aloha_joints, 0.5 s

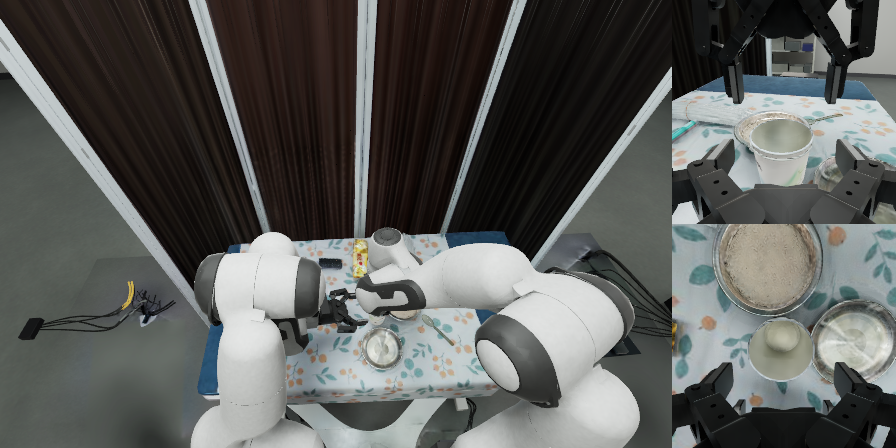R joints 12 5 16 -140 -2 146 61, 427 -21 135, 0 0 -100, -97 -24 0, 85. L joints -11 24 11 -147 -103 100 124, 415 30 106, 23 -95 -21, -97 -23 0, 85. Camera -96 75 1107, 66 4 -75, 2 -100 -3
[-0.196, 0.411, 0.190, -2.569, -1.796, 1.752, 2.171, 1.00, 0.204, 0.094, 0.278, -2.451, -0.038, 2.541, 1.062, 1.00]

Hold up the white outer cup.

[-0.200, 0.469, 0.154, -2.530, -1.839, 1.759, 2.192, 1.00, 0.203, 0.116, 0.273, -2.447, -0.050, 2.558, 1.059, 0.53]
